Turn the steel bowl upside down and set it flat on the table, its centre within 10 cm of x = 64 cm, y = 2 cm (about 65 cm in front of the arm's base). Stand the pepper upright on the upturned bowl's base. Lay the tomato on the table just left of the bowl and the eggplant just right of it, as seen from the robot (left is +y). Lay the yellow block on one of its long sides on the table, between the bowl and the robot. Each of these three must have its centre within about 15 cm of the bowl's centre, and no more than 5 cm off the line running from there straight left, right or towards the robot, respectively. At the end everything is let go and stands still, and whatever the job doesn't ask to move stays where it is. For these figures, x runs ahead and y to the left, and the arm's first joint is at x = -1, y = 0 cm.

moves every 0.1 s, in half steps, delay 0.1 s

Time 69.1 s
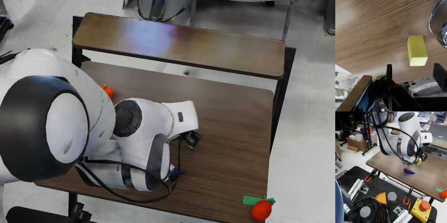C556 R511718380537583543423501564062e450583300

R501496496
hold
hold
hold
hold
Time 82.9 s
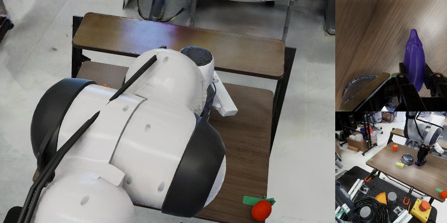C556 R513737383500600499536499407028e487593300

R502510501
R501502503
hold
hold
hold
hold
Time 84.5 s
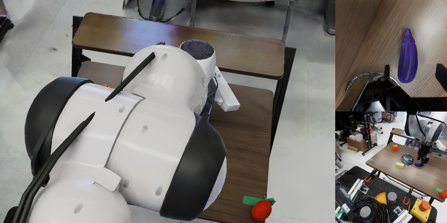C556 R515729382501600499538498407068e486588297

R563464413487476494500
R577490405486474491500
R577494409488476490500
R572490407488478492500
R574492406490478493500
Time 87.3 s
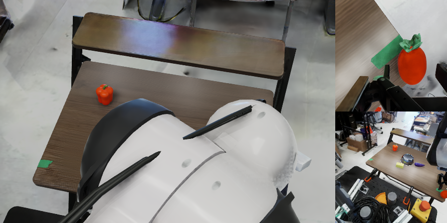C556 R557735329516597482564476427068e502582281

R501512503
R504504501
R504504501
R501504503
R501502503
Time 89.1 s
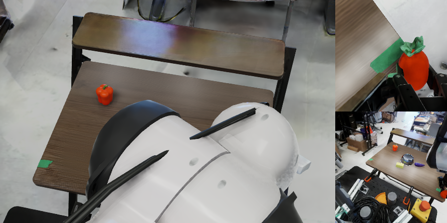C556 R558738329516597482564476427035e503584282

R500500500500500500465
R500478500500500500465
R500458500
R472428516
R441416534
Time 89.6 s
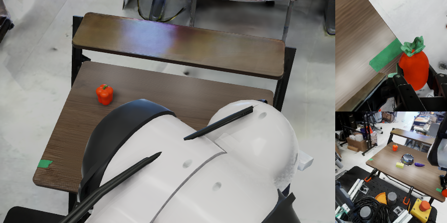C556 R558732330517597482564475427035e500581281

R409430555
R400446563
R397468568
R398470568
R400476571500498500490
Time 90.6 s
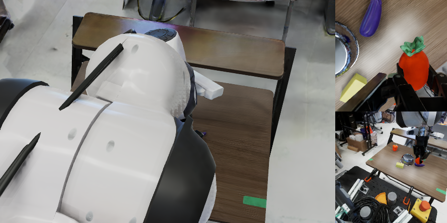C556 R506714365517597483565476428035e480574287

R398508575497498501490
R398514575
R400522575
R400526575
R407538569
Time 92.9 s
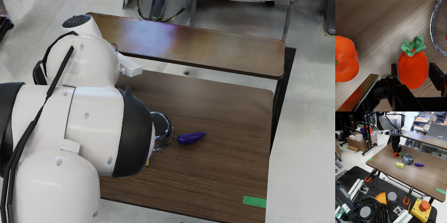C556 R462737397517597482566475429055e466603312

R494462506500500500509
R484426516501502503500
R479406525505502506500
R474414557515510513500
R468436580524516522500
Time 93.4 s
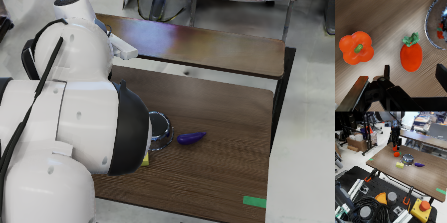C556 R458721403514598486565480427068e465598309

R471474583522514522500
R476492570516510516500
R480498548508506507500
R486494529
R496494507
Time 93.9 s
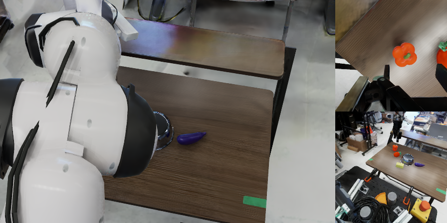C556 R452714420500600500559500419068e467601310

hold
hold
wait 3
R500512500
R500522500
R500544500
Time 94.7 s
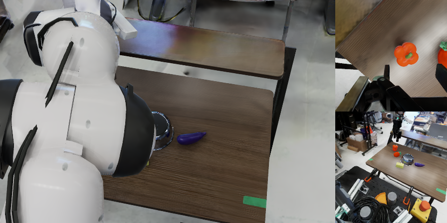C556 R452715420500600500559500419068e467602311

R499556502
R499560504
R499556504
R501540503
R501530503
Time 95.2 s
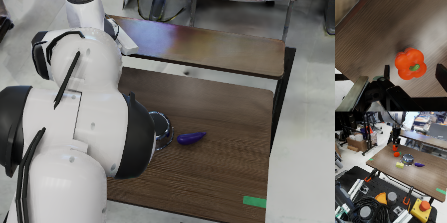C556 R451729420500600500559500419068e466609314

R501516504
R501510504
R501504503
hold
hold
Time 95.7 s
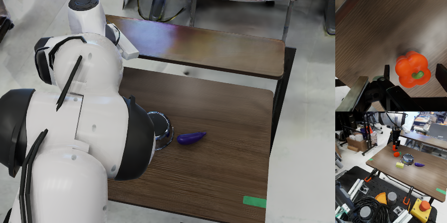C556 R452733420500600500559500419068e466612315

hold
R499500502500500500460
R499500502500500500460
R499500502500500500460
R500500500500500500460
R500500500500500500460
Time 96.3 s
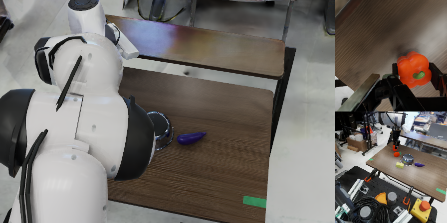C556 R452733420500600500559500419046e466612315

R501502498500500500460
R501502498500500500460
R501482498500500500460
R501462498
R523430482
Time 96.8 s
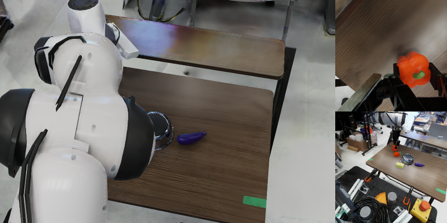C556 R452731420501600500559500419045e467610314

R541414463
R570424438
R579442429
R585460424
R585464424
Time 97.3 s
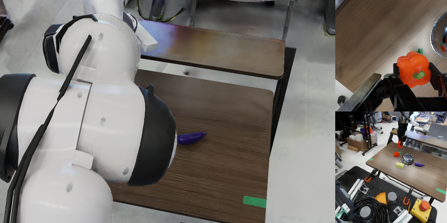C556 R468714408501600500558499419045e474591304

R583474426
R582486427
R559518447
R538538466
R507548490
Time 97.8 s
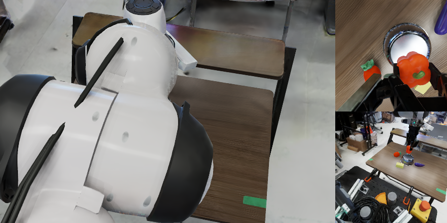C556 R488712391500600500558500419045e481580293

R502542501
R501524504
R501512503
hold
hold
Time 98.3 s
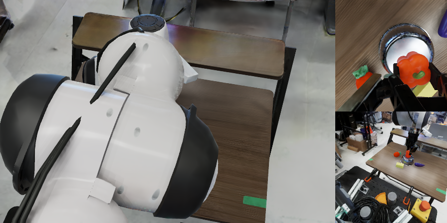C556 R489720390500600500559500419045e483584295

hold
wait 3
R499498502498500499520
R500498500498500499520
R500498500500500500520
R502500501499500502513
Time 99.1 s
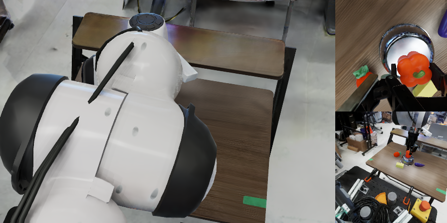C556 R489720391500600500559499419055e483584295

R500482500499500502505
R498462499
R498422499
R499398496
R499396496
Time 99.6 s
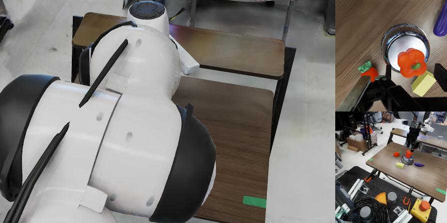C556 R489709391500600500559500419064e482580292

R497410495
R495448496
R499470497
R498492499
hold
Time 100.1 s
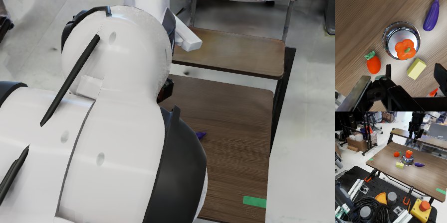C556 R489693391500600500559500419064e479572285

hold
hold
hold
hold
hold
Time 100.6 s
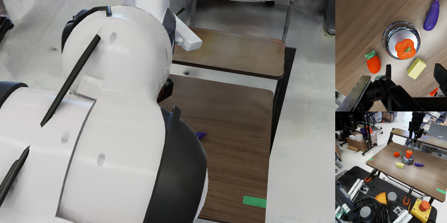C556 R489692391500600500559500419064e479572285

hold
hold
hold
hold
hold
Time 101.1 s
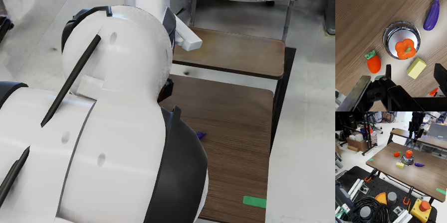C556 R489692391500600500559500419064e479572285

hold
hold
hold
hold
hold
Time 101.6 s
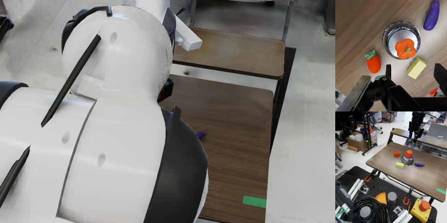C556 R489692391500600500559500419064e479572285

done
